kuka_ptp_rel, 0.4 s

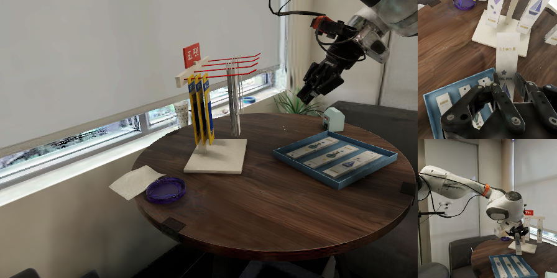R joints 2 -1 -17 -117 46 130 87, 640 -58 172, 48 45 -75, 76 -64 10, 32. Camera 302 626 386, 67 -63 -39, -71 -70 -9

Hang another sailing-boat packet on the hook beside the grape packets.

PTP_REL {A1 0.42, A2 2.15, A3 0.40, A4 1.13, A5 21.22, A6 4.08, A7 -7.03}
GRIP(0.0)
